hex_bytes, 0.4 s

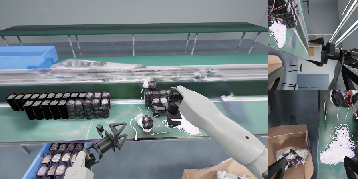R 194 584 494, 0 99 14, -3 -14 99, 89. L -52 561 406, 75 0 67, 1 -100 -1, 89. Base. Head 0 38. Camera 854, 0 60 80, 100 1 0

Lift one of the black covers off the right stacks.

80080080080080080001C800800800800800800031902800800800800
